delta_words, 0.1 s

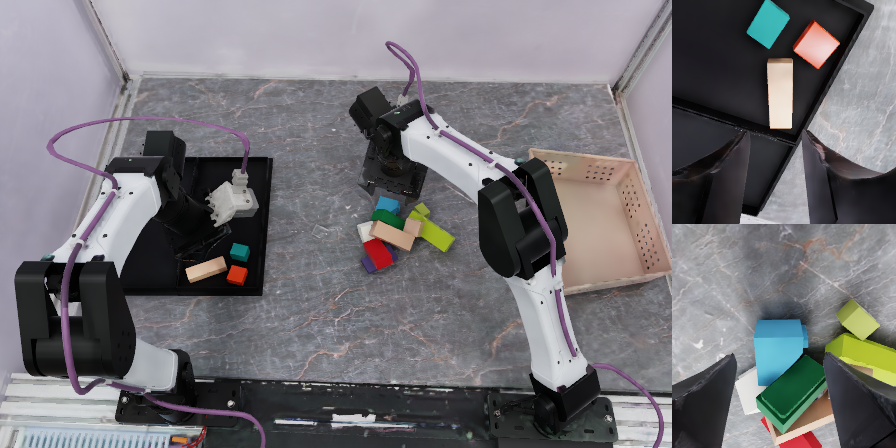R 93 895 581, 12 94 33, 94 0 -33, 64. L -250 856 444, 30 94 13, 37 1 -93, 35. Camera 955, -1 87 50, 100 1 0

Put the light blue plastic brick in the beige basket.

R right 1 down 24 near 2 tipnear 1 open 1 L right 0 tipaway 0 open 1
